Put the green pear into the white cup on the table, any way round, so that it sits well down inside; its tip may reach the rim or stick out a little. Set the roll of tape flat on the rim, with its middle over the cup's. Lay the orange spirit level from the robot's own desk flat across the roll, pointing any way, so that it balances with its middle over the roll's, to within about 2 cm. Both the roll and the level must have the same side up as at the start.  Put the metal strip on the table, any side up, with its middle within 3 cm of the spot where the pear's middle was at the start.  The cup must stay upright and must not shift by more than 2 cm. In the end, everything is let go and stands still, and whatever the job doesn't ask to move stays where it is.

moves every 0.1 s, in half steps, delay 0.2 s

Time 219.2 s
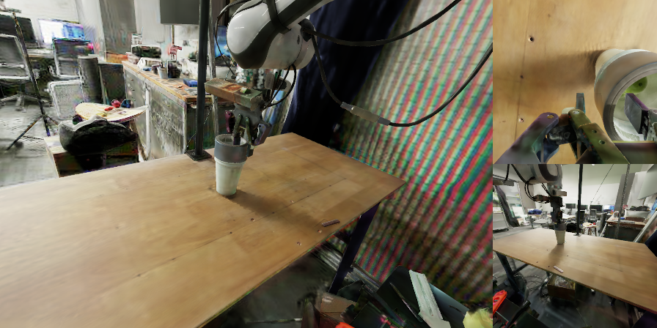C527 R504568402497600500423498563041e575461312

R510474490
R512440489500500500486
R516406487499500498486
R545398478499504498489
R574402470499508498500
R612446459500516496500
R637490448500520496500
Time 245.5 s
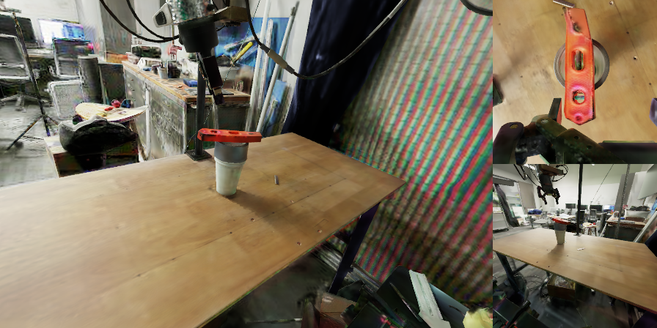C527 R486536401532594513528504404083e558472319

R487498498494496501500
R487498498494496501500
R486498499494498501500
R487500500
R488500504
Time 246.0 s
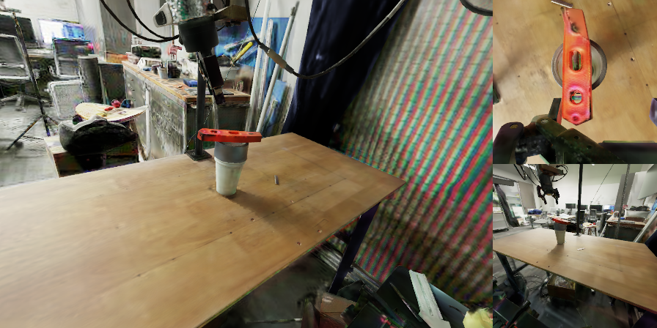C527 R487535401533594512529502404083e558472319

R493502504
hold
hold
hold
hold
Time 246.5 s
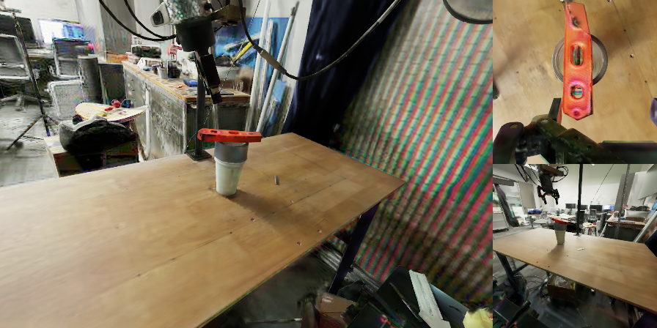C527 R485536401532594510530500404083e556474321

hold
hold
hold
hold
hold
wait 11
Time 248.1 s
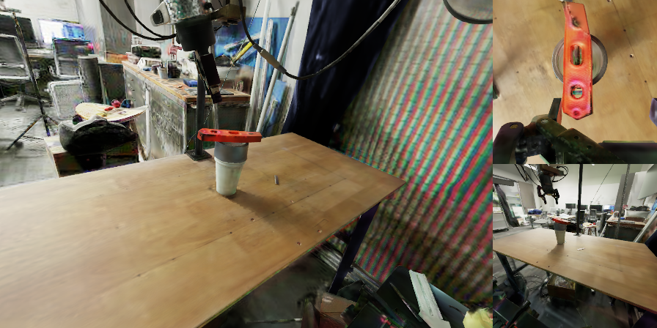C527 R485535401532594510530500404083e556474321

done
